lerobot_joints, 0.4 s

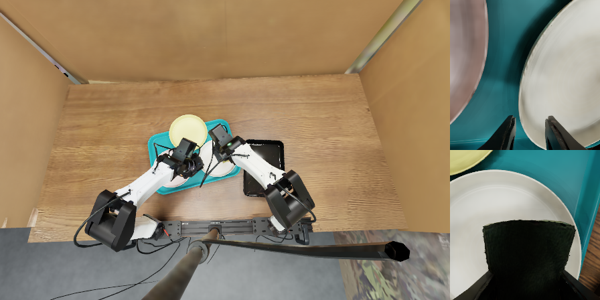R joints 35 99 66 -38 3 9, 321 -38 87, 32 15 -94, 44 -90 1, 41. L joints -28 89 46 -29 11 -62, 258 70 55, 18 -32 -93, 47 -80 37, 20. Camera 23 -49 940, 33 0 -94, -3 -100 -2
{"right_j1.pos": 35.4, "right_j2.pos": 98.7, "right_j3.pos": 65.8, "right_j4.pos": -38.3, "right_j5.pos": 3.0, "right_j6.pos": 9.1, "right_grip.pos": 43, "left_j1.pos": -28.4, "left_j2.pos": 88.6, "left_j3.pos": 46.4, "left_j4.pos": -29.5, "left_j5.pos": 10.5, "left_j6.pos": -62.3, "left_grip.pos": 21}

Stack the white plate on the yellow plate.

{"right_j1.pos": 35.4, "right_j2.pos": 98.7, "right_j3.pos": 65.8, "right_j4.pos": -38.3, "right_j5.pos": 3.0, "right_j6.pos": 9.1, "right_grip.pos": 30, "left_j1.pos": -29.4, "left_j2.pos": 93.3, "left_j3.pos": 45.1, "left_j4.pos": -25.1, "left_j5.pos": 8.6, "left_j6.pos": -64.3, "left_grip.pos": 22}
